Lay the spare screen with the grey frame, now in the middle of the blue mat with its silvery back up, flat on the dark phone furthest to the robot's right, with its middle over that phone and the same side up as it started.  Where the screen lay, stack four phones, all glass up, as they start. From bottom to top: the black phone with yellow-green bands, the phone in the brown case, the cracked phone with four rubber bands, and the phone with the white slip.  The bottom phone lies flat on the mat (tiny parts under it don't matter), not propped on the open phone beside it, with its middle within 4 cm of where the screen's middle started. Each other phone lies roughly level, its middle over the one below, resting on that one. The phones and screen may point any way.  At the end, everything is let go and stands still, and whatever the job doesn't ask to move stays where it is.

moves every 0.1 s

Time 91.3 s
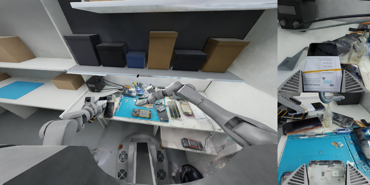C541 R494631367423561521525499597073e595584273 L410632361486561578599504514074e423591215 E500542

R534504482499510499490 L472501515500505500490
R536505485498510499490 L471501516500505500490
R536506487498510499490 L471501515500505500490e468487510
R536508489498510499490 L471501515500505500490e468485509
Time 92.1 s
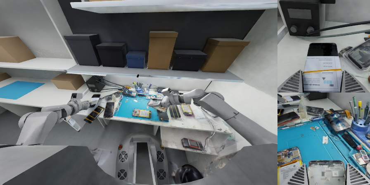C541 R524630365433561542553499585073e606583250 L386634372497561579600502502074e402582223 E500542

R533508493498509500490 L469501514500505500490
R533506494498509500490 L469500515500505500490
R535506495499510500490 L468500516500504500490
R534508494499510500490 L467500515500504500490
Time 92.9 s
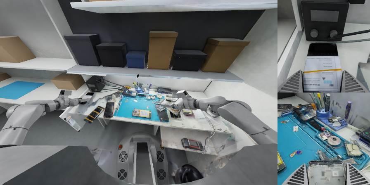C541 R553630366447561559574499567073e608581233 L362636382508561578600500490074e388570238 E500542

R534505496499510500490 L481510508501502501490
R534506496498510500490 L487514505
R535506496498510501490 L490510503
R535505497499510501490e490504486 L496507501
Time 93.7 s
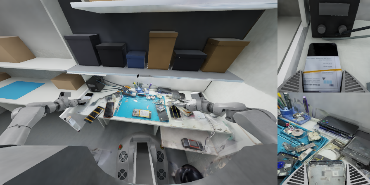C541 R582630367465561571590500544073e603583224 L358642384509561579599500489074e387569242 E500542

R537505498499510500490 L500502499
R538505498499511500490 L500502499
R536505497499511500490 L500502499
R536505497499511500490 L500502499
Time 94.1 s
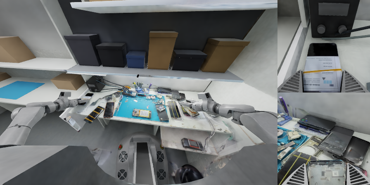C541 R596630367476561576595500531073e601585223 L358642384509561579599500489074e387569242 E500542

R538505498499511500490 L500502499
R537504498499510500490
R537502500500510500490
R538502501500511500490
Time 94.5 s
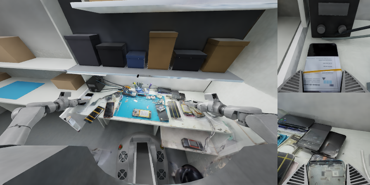C541 R609631367485561578598500519073e599586222 L358642384509561579599501488074e387569243 E500542

R537502500500511500490
R537501500500511500490
R538501501500511501490
R537501501500510501490
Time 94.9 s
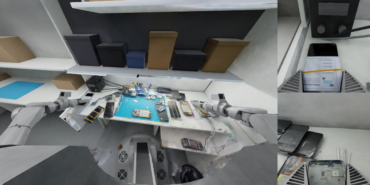C541 R626631368498561579600500502073e597588225 L358642384509561579599501488074e387569243 E500542

R537502501500510500490
R538502500500511500490
R537502500500511500490
R537504499500511500490
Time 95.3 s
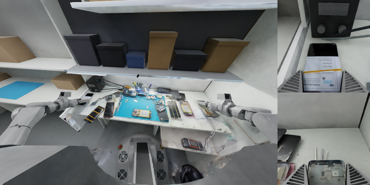C541 R640632368510561579599500488073e596589229 L358642384509561579599501488074e387569243 E500542

R536505499500510500490
R534505498500509500490
R525503498500507499490
R519507498499505499490
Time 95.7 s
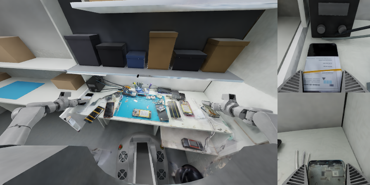C541 R650633368518561577597501477073e594591233 L358642384509561579599501488074e387569243 E500542

R516511498499504500490
R514512499500504500490
R511508500500503499490
R509507500
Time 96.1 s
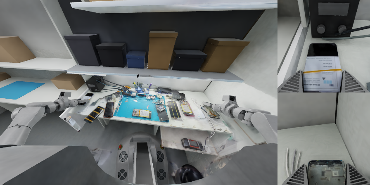C541 R655637367520562576596501473073e594591234 L358642384509561579599501488074e387569243 E500542

R508505500500502499490
R505504500
R503505500
R503506500
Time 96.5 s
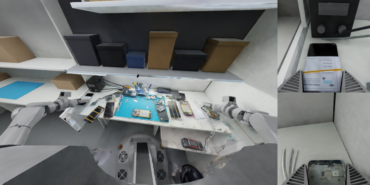C541 R656639367521562576596501472073e593592235 L358642384509561579599501488074e387569243 E500542

R502507500
R502505500
R502503500
R502502500
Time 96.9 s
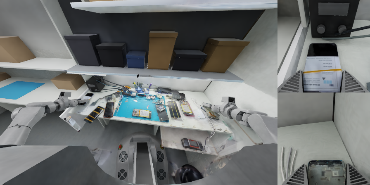C541 R656640368522561576596501472073e593592235 L358642384509561579599501488074e387569243 E500542

R501502499
R501502499
R501502499
hold
hold
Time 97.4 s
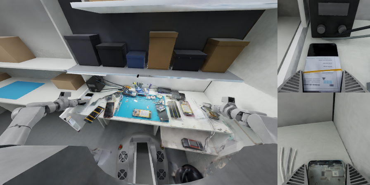C541 R656640368522561576596500472073e593592235 L358642384509561579599501488074e387569243 E500542

hold
R500501499500500500514 L500501499499500500514
R500501500500500500514 L500501499499500500514
R500500500500500500511 L500500499500500500511
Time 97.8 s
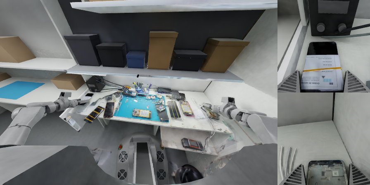C541 R656641367522561576596500472084e593592235 L358643384509561578599500488085e387569243 E500542

L499498500
hold
hold
hold
R498488493 L500488493
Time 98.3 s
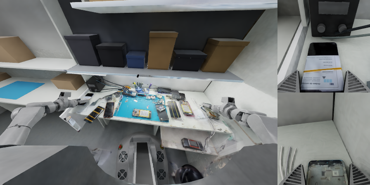C541 R656641367522561576596500472085e593592235 L358642384509561579599501488086e387569242 E500542

R496476486 L499476485
R483480485499499500511 L511480480
R473489488499498500511 L522490479499499500500
R466497492499497501506 L530499480499497500500
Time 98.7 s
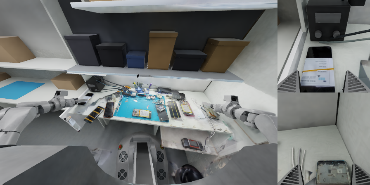C541 R650632363521561576596499473095e591592229 L361633377507561579599502490086e388569232 E500542

R465501494499497501500 L533503480499497500500
R463503496499497501500 L534504481499497500500
R463502496500497500500 L533503481500497500500
R463502496500497500500 L533502482500497499500
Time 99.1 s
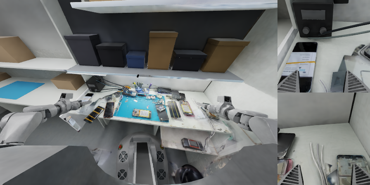C541 R636632362518561577597499478095e586593225 L374634371503561579600503494086e394574222 E500542

R464502496499497500500 L533503481500497499500
R465502496499497500500 L533502482500497500500
R465502496499497500500 L533502482499496500500
R466502495499497500500 L533502482499496500500
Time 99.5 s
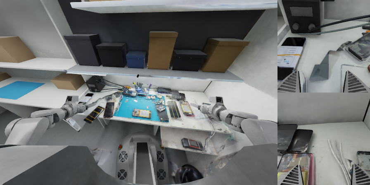C541 R622632361515561578598499482095e581594221 L387634364499561579600504498086e402579215 E500542

R466502495e493498488 L532502482500497499500
R467502495499497500500e494498488 L531502481500497500500
R465501496499496500500 L530502481500496501500
R466501496499497500500 L530501482500496500500
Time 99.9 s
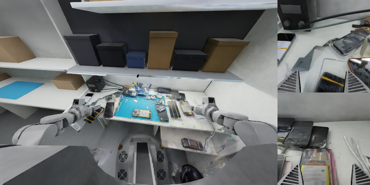C541 R610632360512562578599499486095e578594218 L398634359496561579600504502086e409582208 E500542

R466502495499497500500 L529501481499497500500
R466501496 L529501481499497501500
R466501496499498499500 L529501482500496501500
R466501496500497499500e497497491 L529502482500496500508
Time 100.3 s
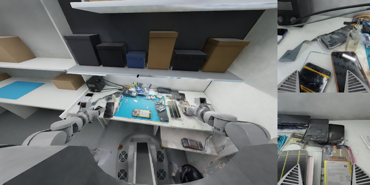C541 R594633358509562578599498490095e573594215 L413635351492561579600504506087e419583202 E500542

R467501496500497499500e499497490 L528501482500496500508
R480500497 L515500489500497501505
R482499498500498501500 L513499490
R479500498 L516499490500498501500
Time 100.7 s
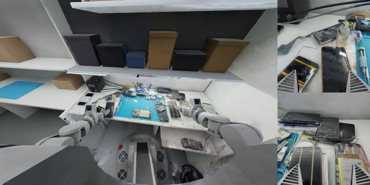C541 R586633357508562578600497492095e573593213 L420635347490561579599505509093e424583198 E500542

R477500498499498500500 L517500489
R489500498 L508500494
R491499500e505499499 L506499495500498500500
R490499501500499500500e505499499 L507499495
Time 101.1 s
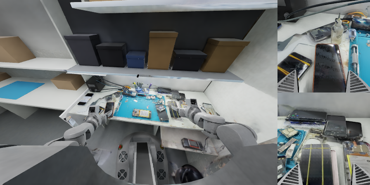C541 R580634356507563577600497494095e572593212 L426635344488561578599505511093e427582195 E500542

R488498501 L507499495
R490498501 L505499495501498501500
R493498501 L504499496
R494498501501499499500 L504500497
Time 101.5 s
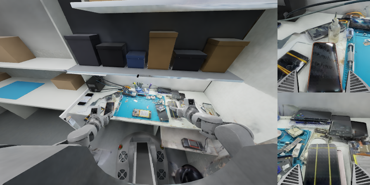C541 R576633356505563577600497495095e572593212 L429635342487561578599505512093e429581193 E500542

R494498501e506498499 L503499497
R495499500 L503499497
R493500499 L503499497
R495500499 L501499499
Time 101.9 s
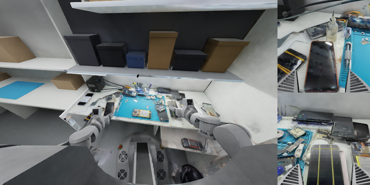C541 R574633356506563578600496496095e573592211 L431636341487561578599505513093e429581192 E500542

R497499500
L499498500
L499498500
L499498500
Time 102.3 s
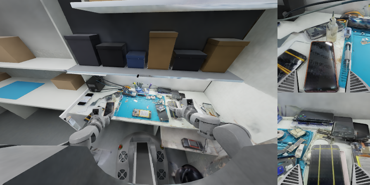C541 R574633356506562578600496496095e573592212 L431635341487561578599505513093e430581193 E500542

hold
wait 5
R501506511 L497506513499499501500
R502511523502501500500 L495511526
R505513523 L495513529
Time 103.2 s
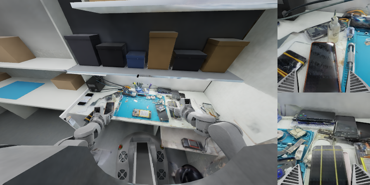C541 R573636360505562578600497495095e573594214 L429638347485561578599506514093e430585198 E500542

R505512517 L496514524
R504512510 L497515516
R503512508 L499514511
R503508505 L500509505
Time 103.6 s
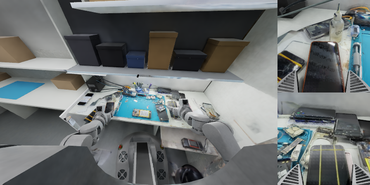C541 R574641364506562579600497495095e574594216 L428644351484561577599507515093e429588203 E500542

R503503503 L502504503
R502499502501500499468 L502501502500501500470
R502499502501500499468 L502500502500500500470
R502500501500500499484 L501500501500500500486
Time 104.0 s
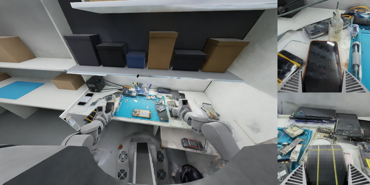C541 R574642364506561579600497495079e574594216 L428645352485561578599507514076e429588204 E500542

R503500501500500499485 L500500501500500500488
R502500500500500500485 L500500501500500500488
L500500501500500500488
R501493500 L500493500
R501486500 L500486500
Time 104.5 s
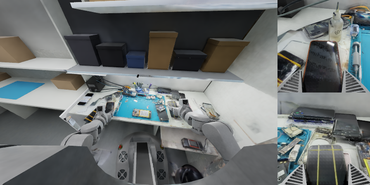C541 R575641364506561579600496495079e574594217 L428643352485562577599507514076e429589204 E500542

R499475501 L501475501
R498468501 L501469501
R498477502 L502478502
R498490502 L502491502
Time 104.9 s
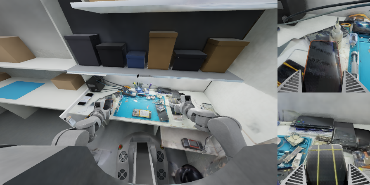C541 R575632364506561579600496495079e573595220 L427635352484561577599507514076e430590206 E500542

R498498501 L502498501
R498498500 L502499500
R498498500 L502499500
hold
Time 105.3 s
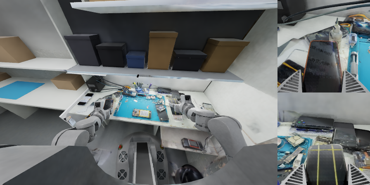C541 R574632364506561579600497495079e573595220 L428635352485561577599507514076e429589206 E500542

hold
hold
R486500501500494500490 L503500499500508500490
R471501502500487500490 L506500498500516501490
R463502502499484500490 L508500496500520501490
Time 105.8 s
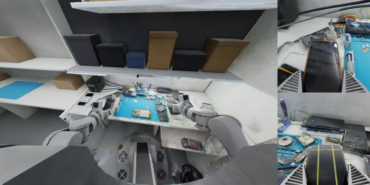C541 R567632365497561579600497506079e577595221 L429634352495561579600507501076e421585204 E500542

R465504501499485499490 L509503495499520501490
R465503502499485499490 L508504495499520501490
R466502503500484500490 L508503496499521501490
R465500503500484500490e530492514 L508503496499521501490
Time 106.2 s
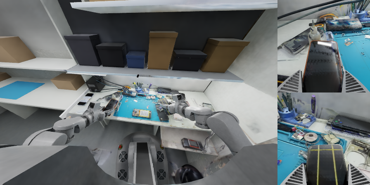C541 R552633365480563575596497528079e587593224 L432634351517561577596507473076e406575203 E500542

R465501502500485499490 L508503496499520501490
R466500504500485499490 L507504497499520501490
R467500504500484500490 L506504498500520501490
R467500505500484500490 L505503499500520501490
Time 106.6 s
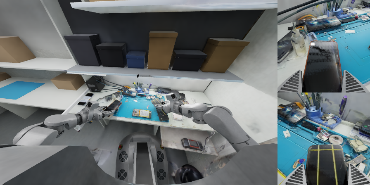C541 R537634364464563568587498548079e596590232 L435635350537561570585507448076e394567208 E500542

R467501504500485500490 L505502500500520501490
R468499506500485499490 L505501503500520501490
R469498507501485499490 L504501504500519501490
R470497508501485499490 L504500505500519501490
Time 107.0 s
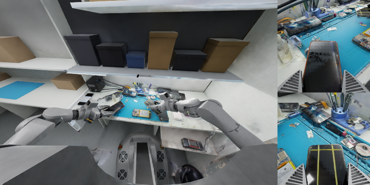C541 R522635364449564558575499567079e601588243 L438636350554562557568507427076e386562219 E500542

R469498507501485499490 L504499505501520501490
R469497509501486499490 L503498506501520501490
R470496510501486500490 L502498507501519501490
R469496510501485500490 L501497509501519501490
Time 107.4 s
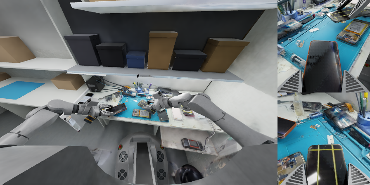C541 R508636363438565544558500581079e602586256 L442638350568562539545506411076e382559235 E500542

R470496510502485500490 L500496509502519501490
R469495511502486500490 L498494511502519502490e496485552
R468495510501486500490 L498495511502519502490e499485554
R467496512501485500490 L495491514503518502490
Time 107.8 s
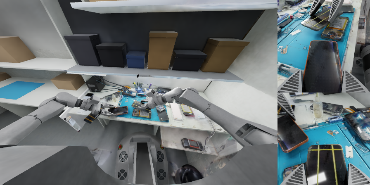C541 R494637364430566529540501592079e598584270 L444640349576563518518506402076e381555255 E500542

R467496514502484500490 L498490516503518501490
R471499519502485501490 L501493514503518500490
R477501522501488501490 L494486519504515501490
R484501520501491500490 L490483521505511502490e510463555
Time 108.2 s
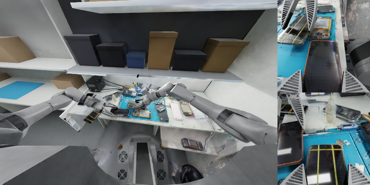C541 R484639368426565515521502598079e591582283 L447642348578562499495504400076e384549276 E500542

R489504514501494500490 L490483520505506502490e506473534
R493508509501496500490 L491483521505501501490e502483516
R495511505501497500490 L495490513
R496509504501497500490 L496497505
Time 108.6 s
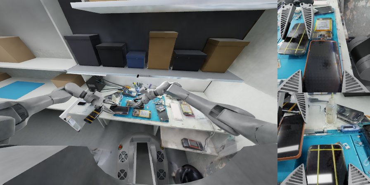C541 R481642372425565512516501599079e586581288 L445638353578563499491508401075e386543283 E500542

R497507503 L497499502
R498505503 L498499501
R499505501 L498499501e500492505
R500506499 Le501491507
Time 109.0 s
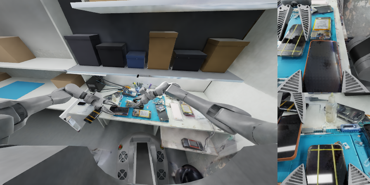C541 R480644373425565511515501599079e584581289 L445639352578563498492508401075e386542284 E500542

R501507499 L498494507
R501509499 L499499502
R501508498 L499504496
R500505498 L500504496
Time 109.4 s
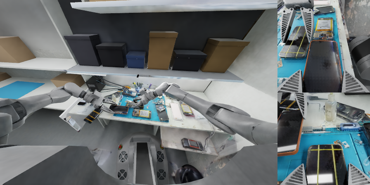C541 R480645373425565512515500599079e584582289 L444638353578563499492509401075e386541285 E500542

R500504497
R501504497
R501504497
R501504497
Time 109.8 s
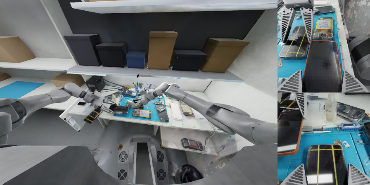C541 R480645373425565511515500599079e584582289 L444638353578563499492509401075e386541285 E500542

R500503498
R500502499
hold
hold
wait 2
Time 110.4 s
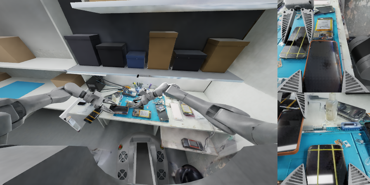C541 R480646373425565511515500599079e584582288 L445638353578563499492509401075e386541285 E500542

R501501499499499500514
R501501500500499500510
R501500501500500500508
R501499503
